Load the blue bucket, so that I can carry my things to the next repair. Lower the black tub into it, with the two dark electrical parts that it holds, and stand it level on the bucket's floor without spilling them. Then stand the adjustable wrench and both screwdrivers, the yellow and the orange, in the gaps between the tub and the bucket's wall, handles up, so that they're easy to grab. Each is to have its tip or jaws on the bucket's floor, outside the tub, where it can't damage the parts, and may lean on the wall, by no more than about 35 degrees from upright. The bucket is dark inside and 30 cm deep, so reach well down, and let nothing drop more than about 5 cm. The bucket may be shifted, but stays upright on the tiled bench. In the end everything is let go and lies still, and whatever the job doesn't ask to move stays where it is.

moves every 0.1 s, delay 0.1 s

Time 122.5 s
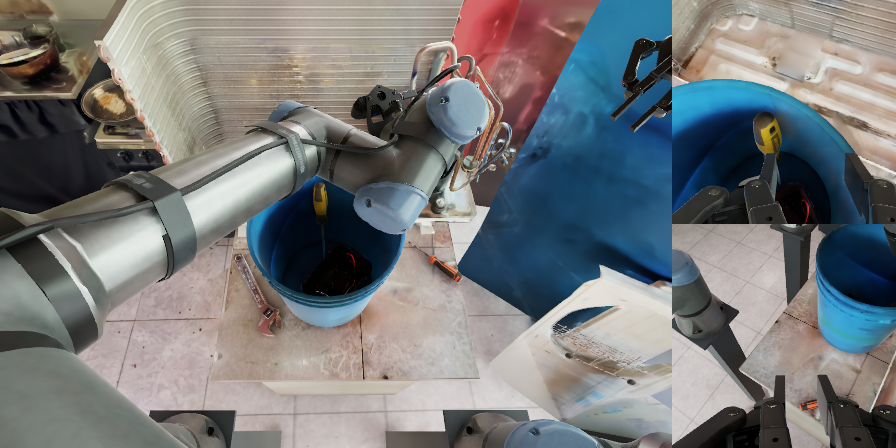C558 R604586346446574460444504583024 L517633365461584537583516553048

L531478505501488505500
L513491502501495503500
hold
hold
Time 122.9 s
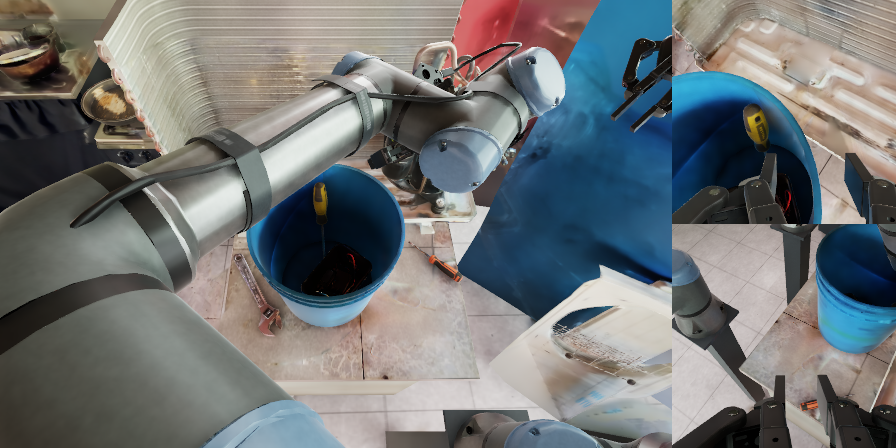C558 R604586346446574460444504583024 L522629366455582535579518559048

hold
hold
L508506501
L530526501501498498500
L558556499503496497500
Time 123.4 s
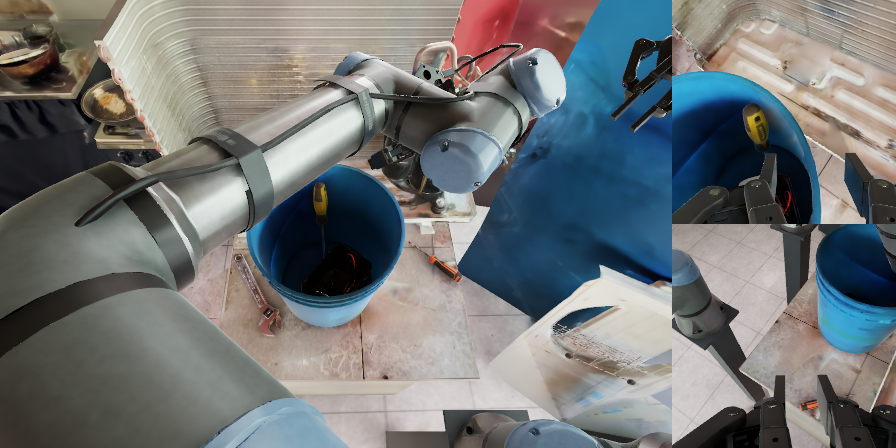C558 R604586346446574460444504583024 L525632366455582535578518560048

L583585492505493495500
L596607481506492495500
L599621468507492495500
L563582475505495497500
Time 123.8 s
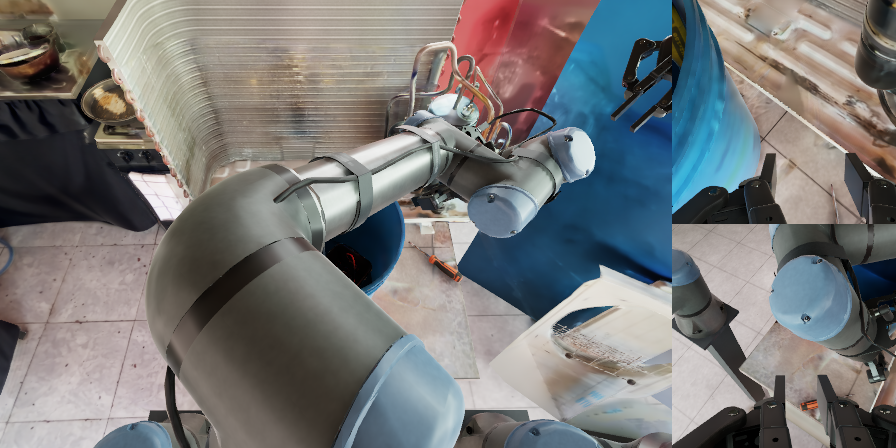C558 R604586346446574460444504583024 L558667360457583536573508568048

L555581469505495497500
L550582465505495497500
L556598454505494497500
L533564468503496498500
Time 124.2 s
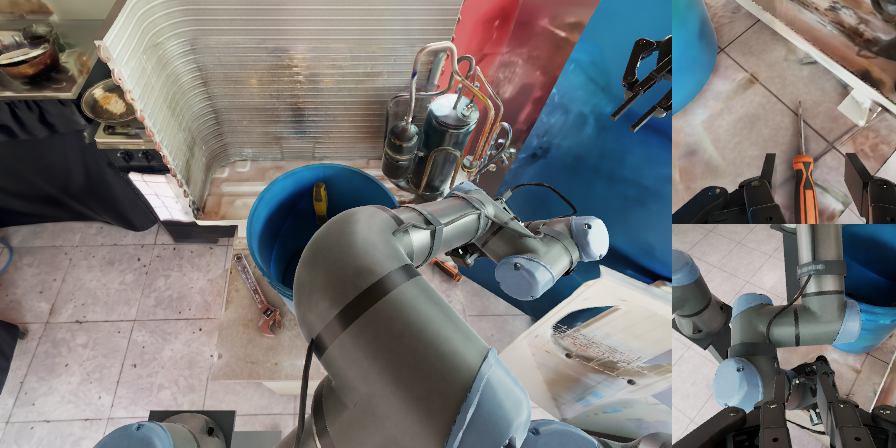C558 R604586346446574460444504583024 L577699347458582539569501572048

L514529485
L503507496
hold
hold
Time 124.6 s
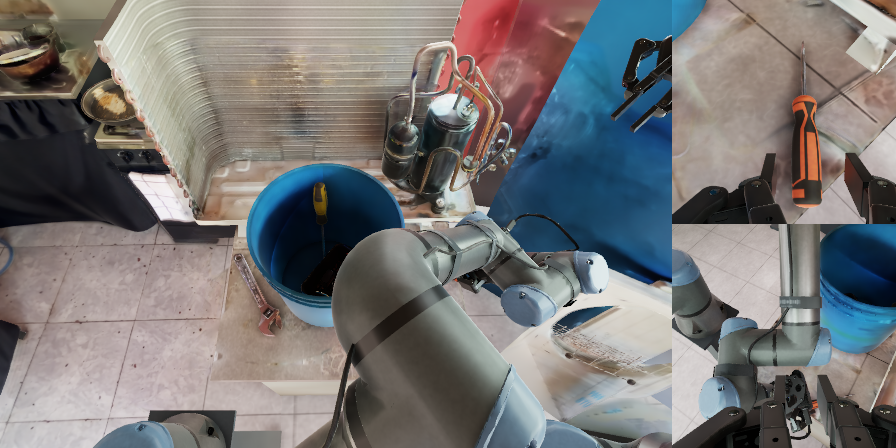C558 R604586346446574460444504583024 L581706343458582539568500574048

hold
L499506500
L499511501
L497515502
L496515503500501500500
L495514504
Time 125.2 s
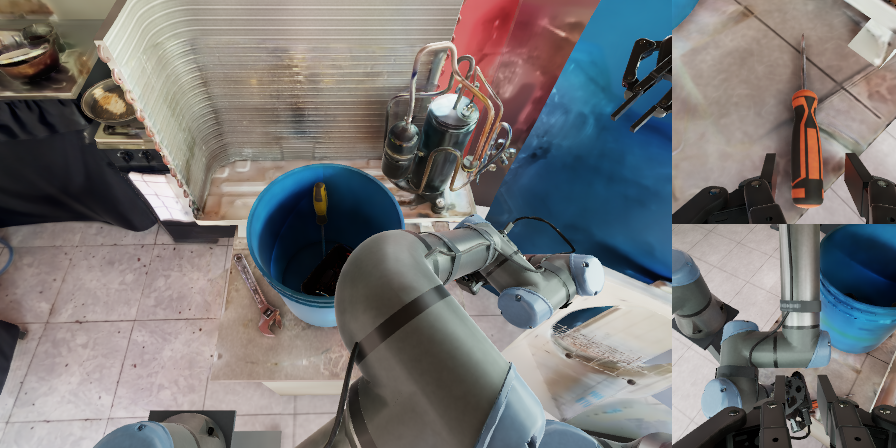C558 R604586346446574460444504583024 L580710343458582539568500573048

L494514505
L493512505
L493511505
L495509505
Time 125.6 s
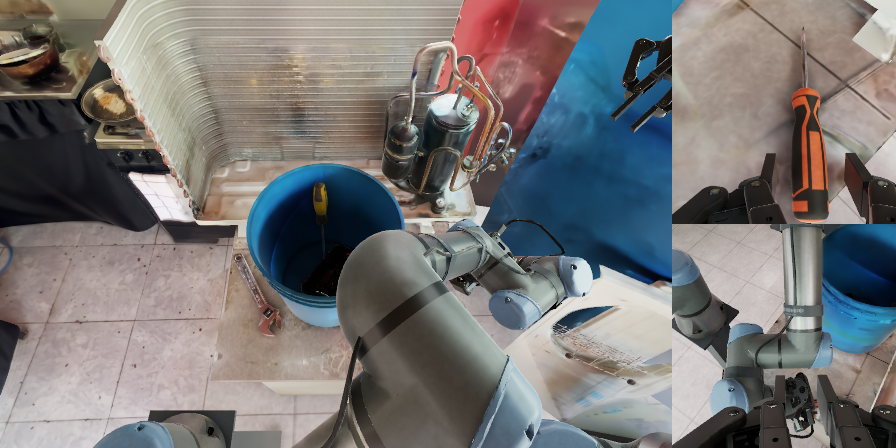C558 R604586346446574460444504583024 L579714344459582540568499573048

L495508504
L496506503
L497504503
L498503502500500501460
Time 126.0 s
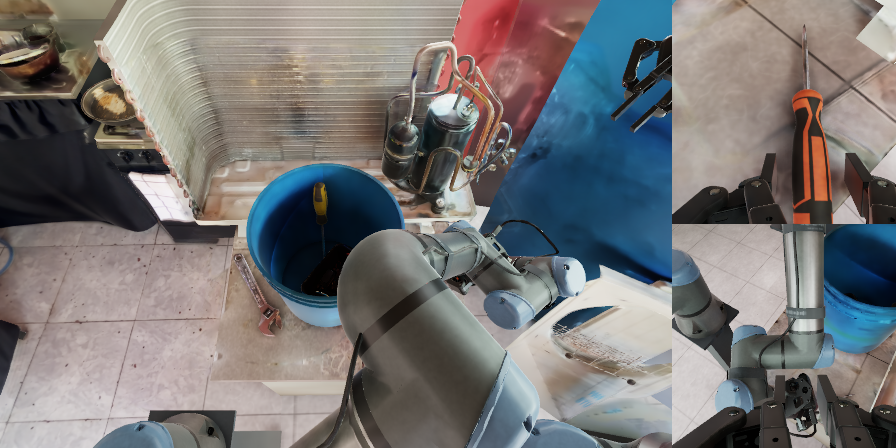C558 R604586346446574460444504583024 L578716345459582539568499573048

L498501502500500501460
L499500501500500500460
L500500501500500500468
L500500501500500500476
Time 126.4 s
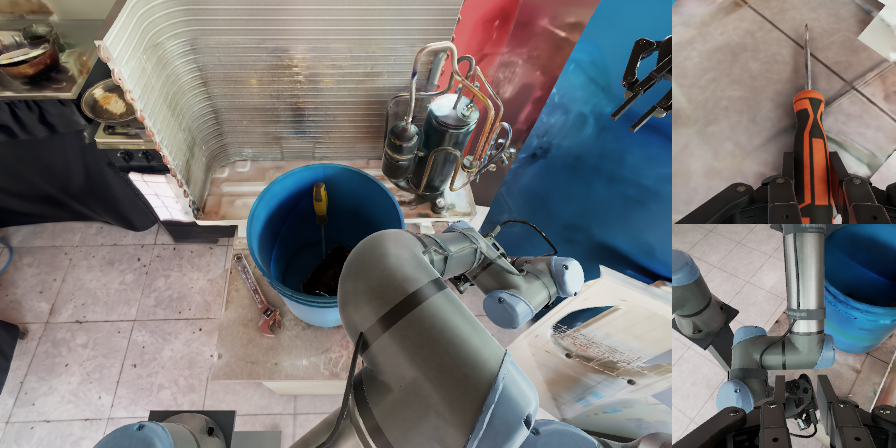C558 R604586346446574460444504583024 L577717345458582540568500573024

L499499501500500500476
L499490501500500500476
L499480501
L500465500498504501490
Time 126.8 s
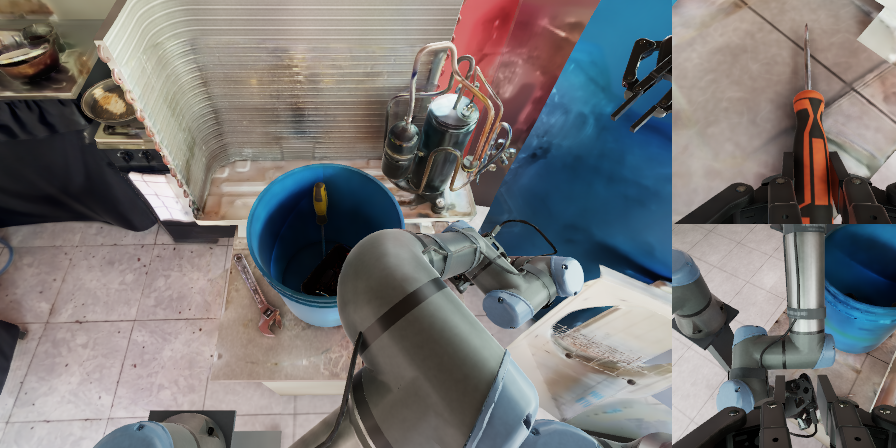C558 R604586346446574460444504583024 L577714346458582539568500573024

L500459500495509502490
L499450499492514503490
L499445499491517504490
L498440499491518504490
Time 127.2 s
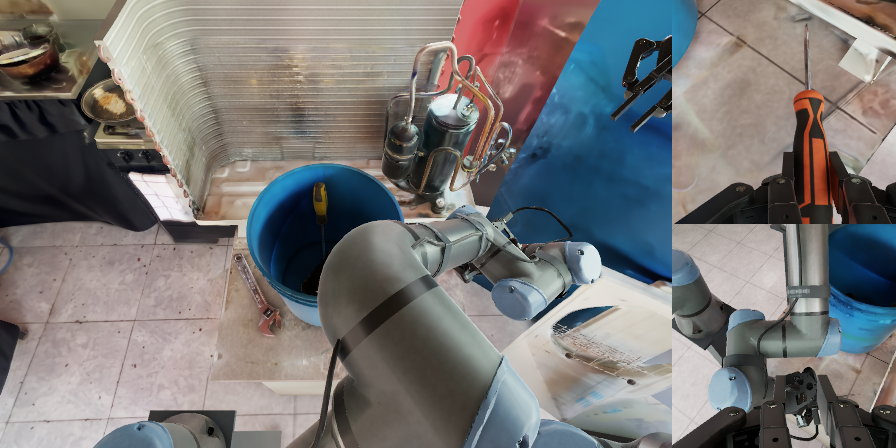C558 R604586346446574460444504583024 L577698345461584539578508562024

L498440499491519504490
L495441499490518504490
L492441499490519505490
L484443499490518505490
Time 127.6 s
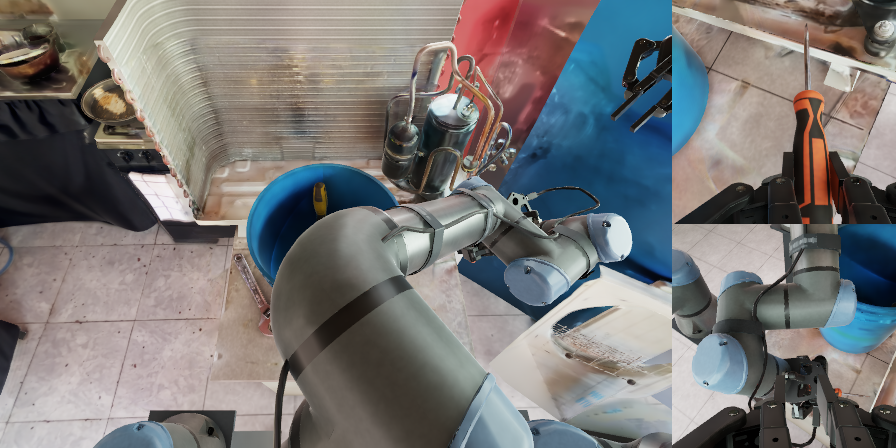C558 R604586346446574460444504583024 L575677345465586537590520540024

L480443499491519504490
L471449498490518504490
L466451498490519504490
L460456499490518504490
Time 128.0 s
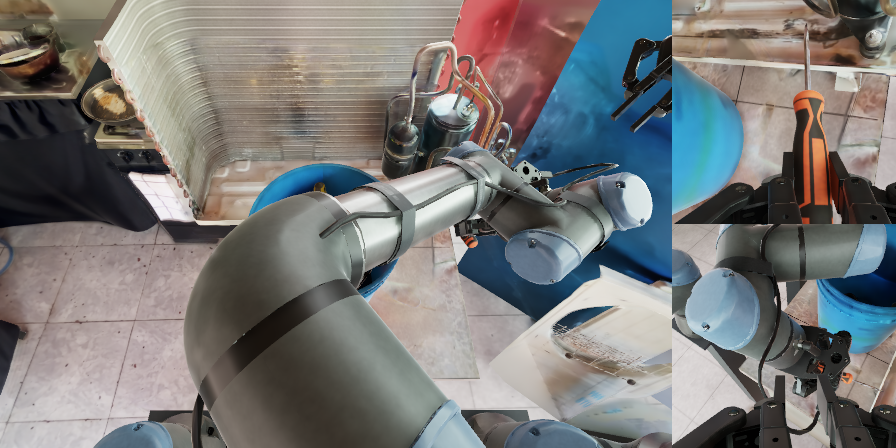C558 R604586346446574460444504583024 L566658345468589534595528515024

L457459498491519504490
L453464498491518504490
L452465498490519505490
L451466499490518505490
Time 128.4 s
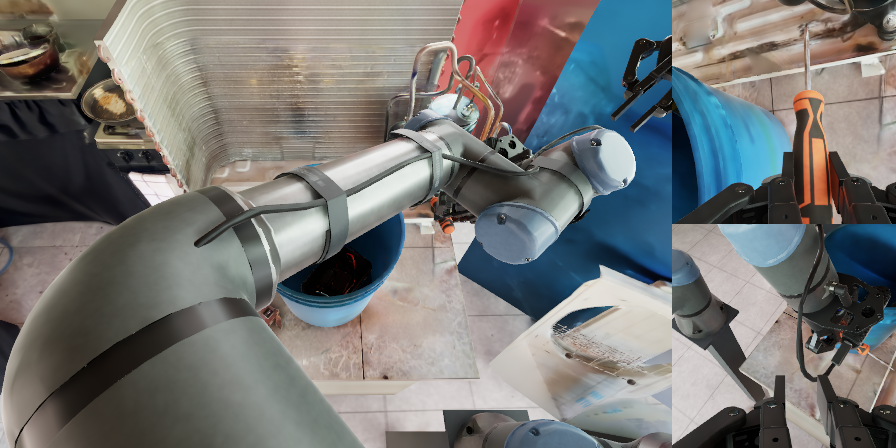C558 R604586346446574460444504583024 L550644344471591530593534488024

L451466499490519504490
L451467498490518504490
L451467498490519504490
L451467498490519505490
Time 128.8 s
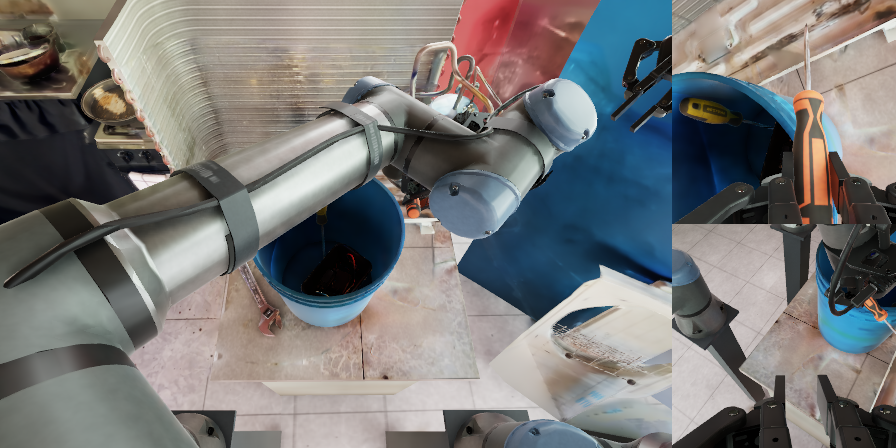C558 R604586346446574460444504583024 L532632344472593525585536462024

L450468498491519504490
L451468498490518504490
L451468497490518504490
L451467498490519505490
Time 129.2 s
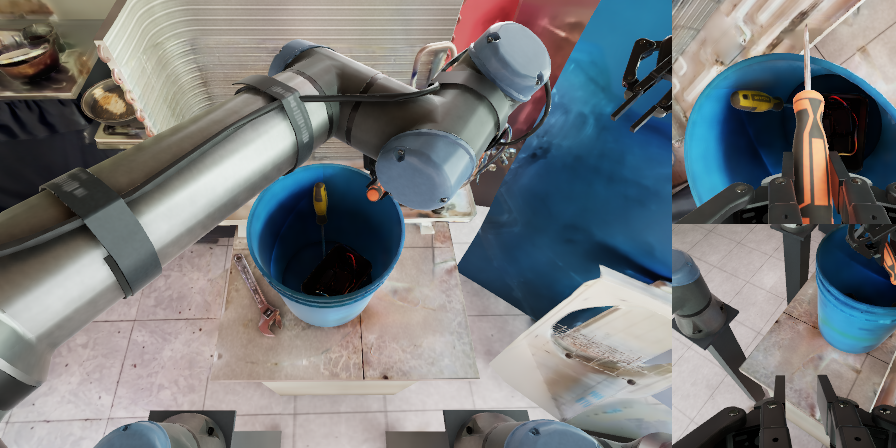C558 R604586346446574460444504583024 L512619344472594519570534436024

L451465498491519504490
L468478499494512503490
L487490499498505501490
hold
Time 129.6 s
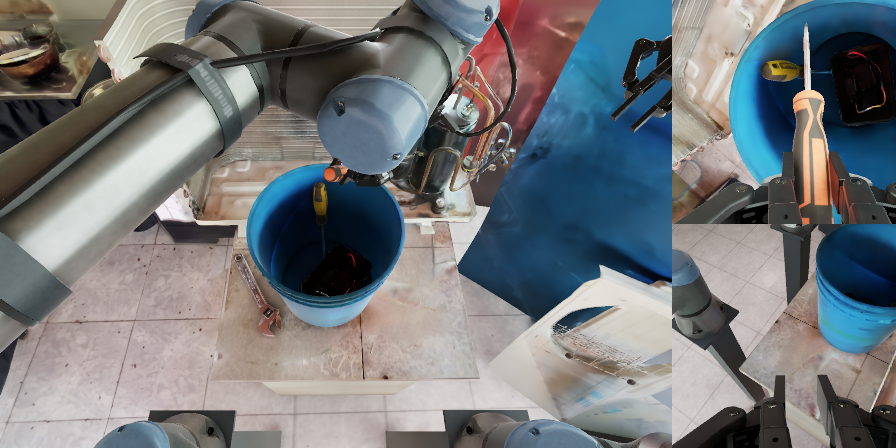C558 R604586346446574460444504583024 L502612344472594517559531425024

hold
hold
hold
L493522502496501504490
L475578503485506513490
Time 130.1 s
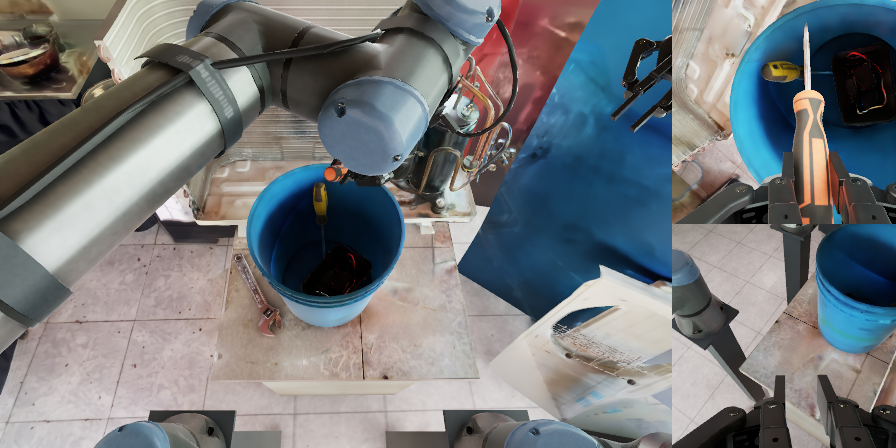C558 R604586346446574460444504583024 L501614344471594517558531425024

L450642496471513523490
L459611493477510518490
L449612477473511518490
L444605464472512517490
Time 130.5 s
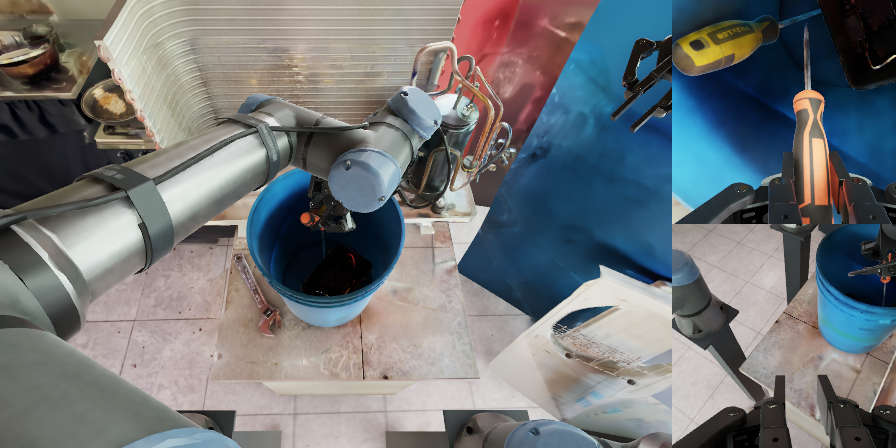C558 R604586346446574460444504583024 L487653342451587496542520412024

L451591466475510514490
L471547476485506507490
L490515492495502502490
L492513493496502502490
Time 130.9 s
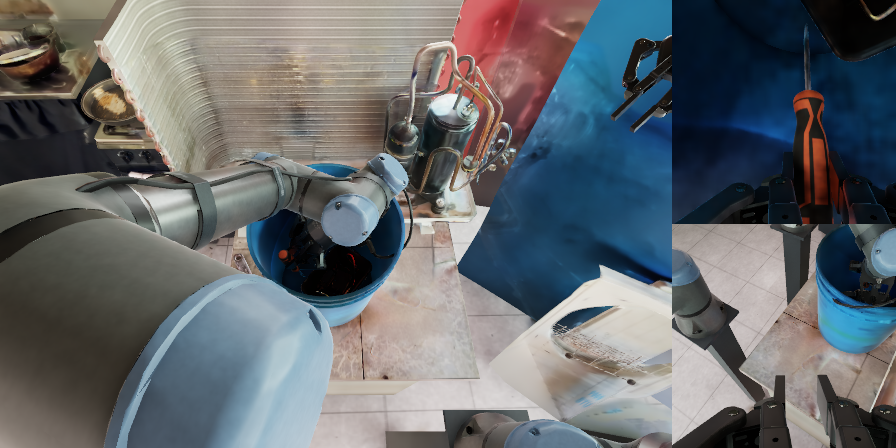C558 R604586346446574460444504583024 L472679331437575481530501405024

hold
hold
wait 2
L498506499500500498490
L497510498501500496490
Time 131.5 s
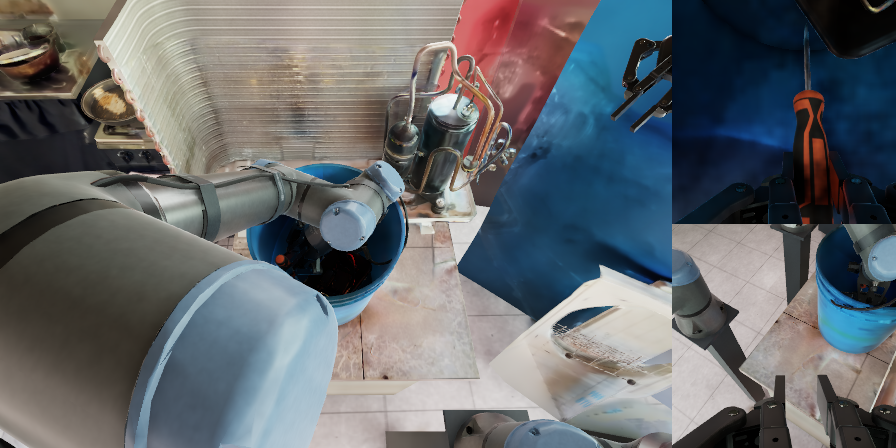C558 R604586346446574460444504583024 L472680331437576481530502405024

L496513497501500495490
L497511497502500496490
L497509498501499497490
L498507498501499497490
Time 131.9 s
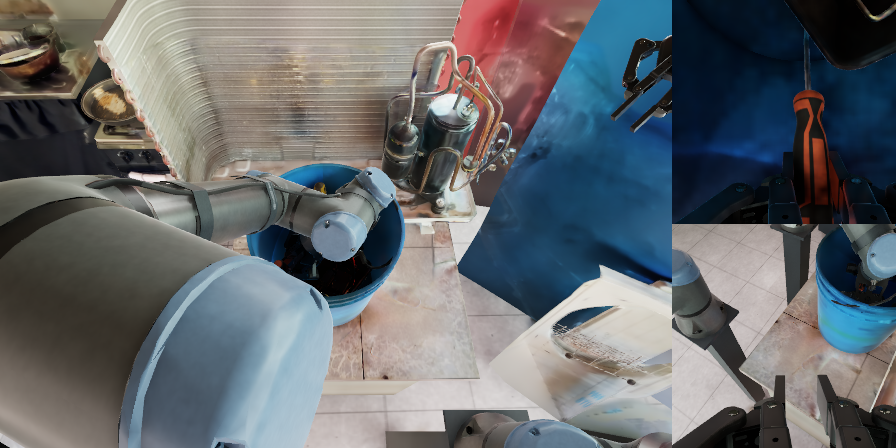C558 R604586346446574460444504583024 L471685330441579483530501405024

L498505499
L499504499501500498490
L499501500501500499521
L500500500500500499521
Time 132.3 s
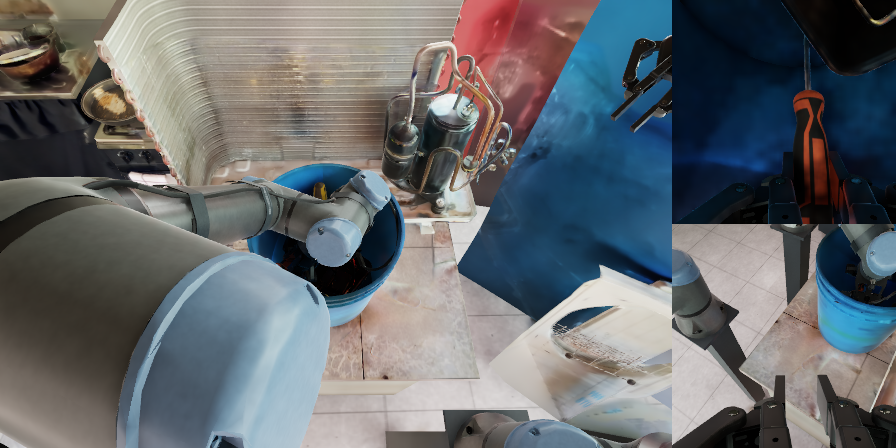C558 R604586346446574460444504583024 L470686330443580483531501405028

L500499501500500499521
L500499501500500500514
L503492503
L507485502
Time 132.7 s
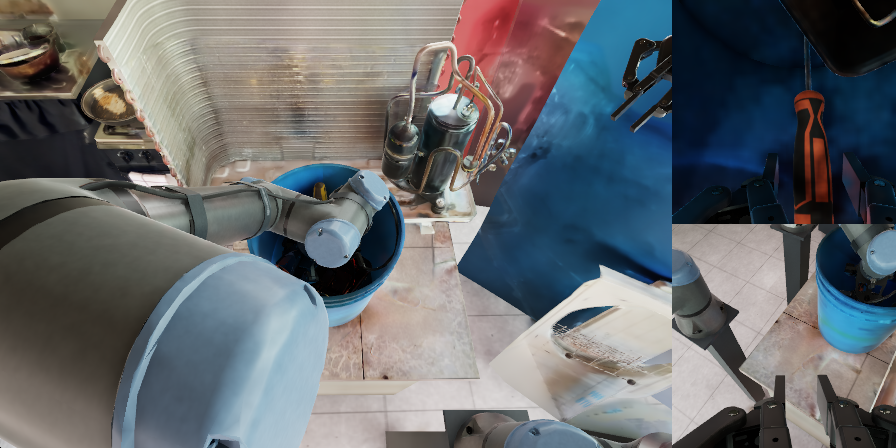C558 R604586346446574460444504583024 L470686330443580483531501405045

L511474505500501498500
L513469506500502497500
L511459509500507492500
L509453510501510489500
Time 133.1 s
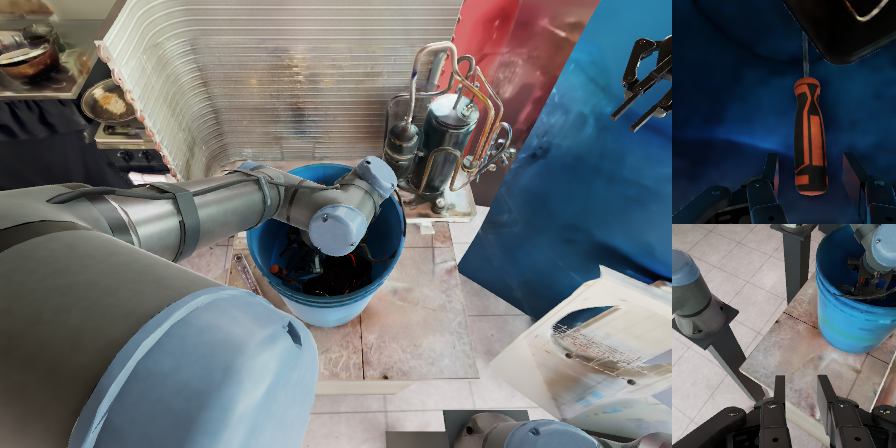C558 R604586346446574460444504583024 L474675332445582484528500404045

L503445511501513485500
L500443511501513485500
L488443512500515484500
L480446511501515484500
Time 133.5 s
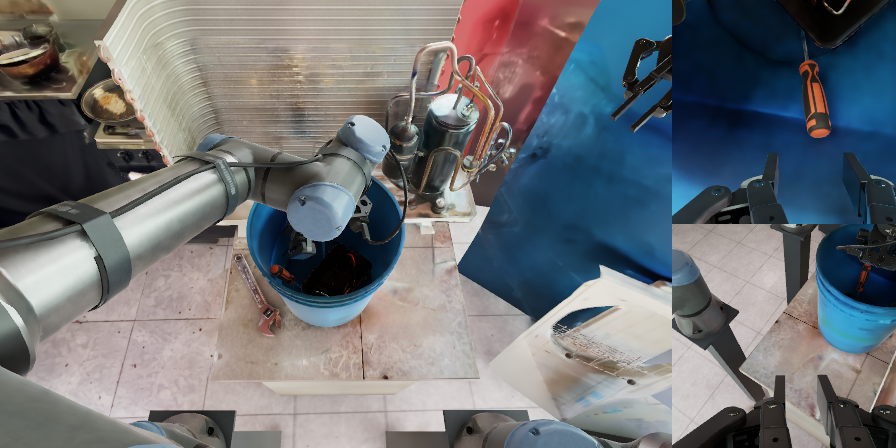C558 R604586346446574460444504583024 L475655336460591493511497401045

L468451510501514484500
L463456508501514484500
L457460507500514485500
L455463507500514485500
